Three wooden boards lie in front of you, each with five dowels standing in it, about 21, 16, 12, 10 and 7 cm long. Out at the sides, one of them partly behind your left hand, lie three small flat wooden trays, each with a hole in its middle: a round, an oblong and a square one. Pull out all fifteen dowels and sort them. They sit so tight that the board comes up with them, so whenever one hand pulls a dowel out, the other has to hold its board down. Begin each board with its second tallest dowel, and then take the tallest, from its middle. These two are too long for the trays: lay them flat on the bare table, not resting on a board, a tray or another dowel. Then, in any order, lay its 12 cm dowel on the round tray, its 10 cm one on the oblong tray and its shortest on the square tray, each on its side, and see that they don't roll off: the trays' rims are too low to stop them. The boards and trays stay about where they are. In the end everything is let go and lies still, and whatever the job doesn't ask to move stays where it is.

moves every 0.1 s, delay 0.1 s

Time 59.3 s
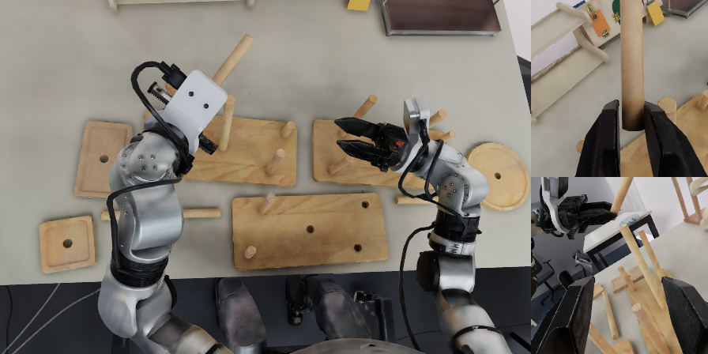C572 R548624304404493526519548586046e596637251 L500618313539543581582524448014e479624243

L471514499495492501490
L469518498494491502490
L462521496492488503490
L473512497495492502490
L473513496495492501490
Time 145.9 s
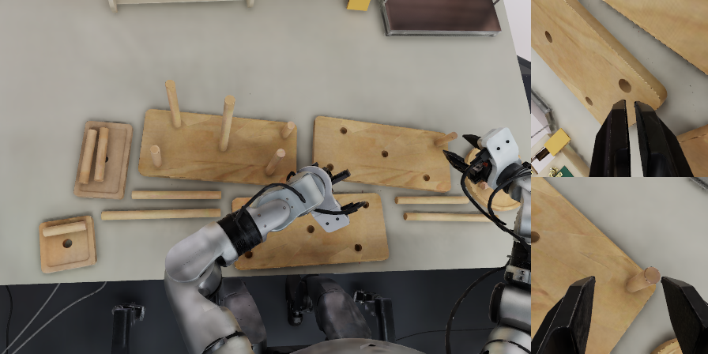C572 R621655314469560574580474555046e621631237 L557667299547576545431563466004e498632254

R509495506503509510500 L540493518498492488500
R507496507503509509500 L540494517498492488500
R506499507502508509500 L539494515498492488500
R504498507502507508500 L534494512498494490500
R503497506503505506500 L527494509499496492500
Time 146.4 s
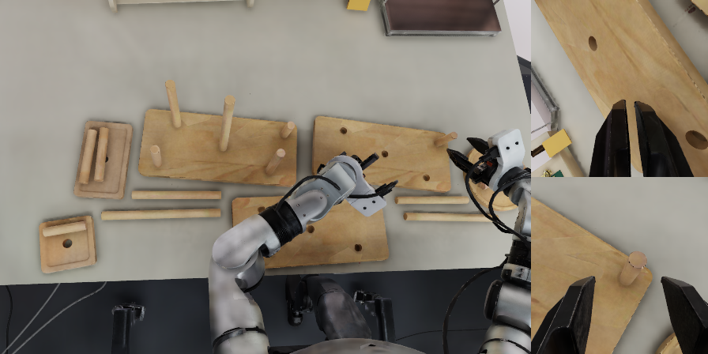C572 R625657314471557577589487543046e620632238 L574668306552570549446571455004e513635257

R501497506503504505500 L523494505499497493500
R500497506503504504500 L523494502499498494500
R500496506503504503500 L522493501500498494500
R499495506503503503500 L520492500500499495500
R500495505502502502500 L518492499500500495500
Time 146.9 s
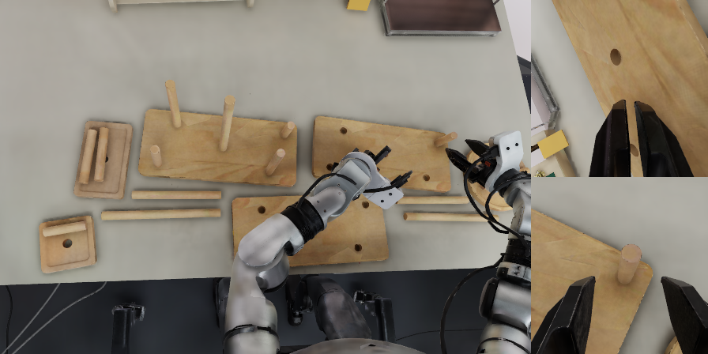C572 R626660315473555579593493537046e619633238 L581669309553568551454573450004e521634257

R500496505502502502500 L517492499500500496500
R499494505503502502500 L518493498500500496500
R499494506503502502500 L518492498501500496500
R499493505503501501500 L516492498501501496500
R499494505 L513492497501502496500
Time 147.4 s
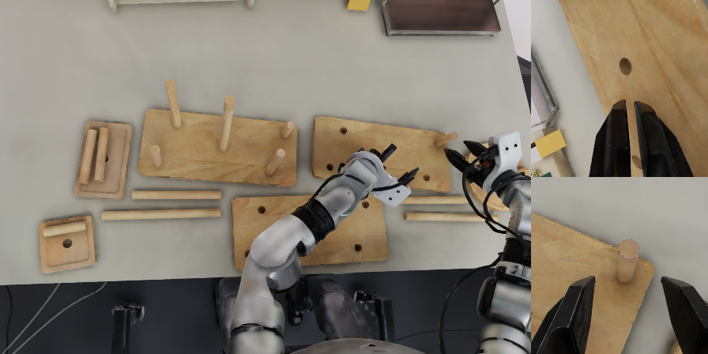C572 R626661315473555579594497534046e618633239 L584669310552567553458574447004e525633257

R498492505503500500500 L511492497501503497500
R499491505503500500500 L512491495501503497500
R498490505504500500500 L511492495501503498500
R498490505504499500500 L511491495501503498500
R499492504503499499500 L510493495501503498500
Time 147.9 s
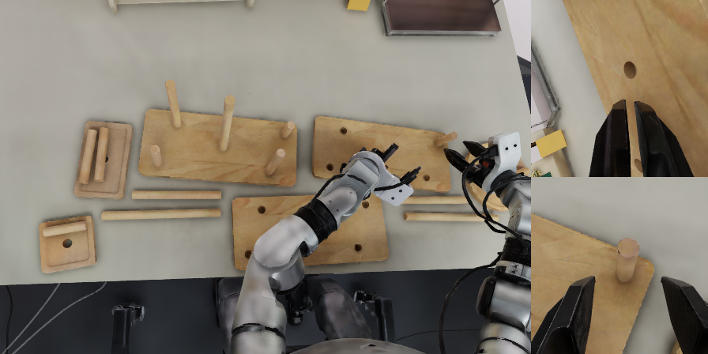C572 R626661315473554580594497533046e618633239 L585668310553566553460575447004e526633257

R500495503 L506496497
R501498501 L503498499
hold
hold
hold
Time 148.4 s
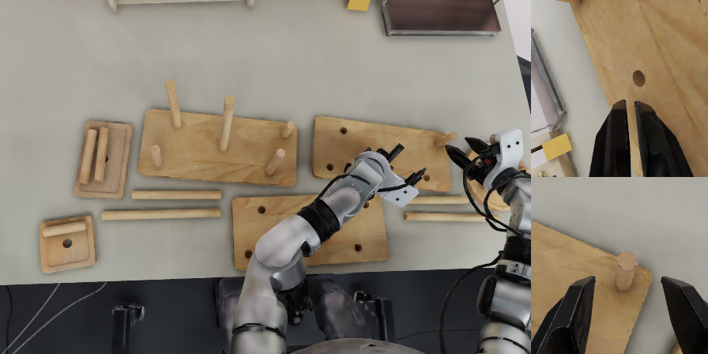C572 R626659316473553580594496534046e618633240 L587667309555565553460576448004e527633257

hold
R498505507500501501495 L500508500
R496510514500502501495 L501514501499499499500
R495512514500502501487 L500518500
R495513510499501500489 L496519499498499501500
R496510506499500499486 L492521496496499503500
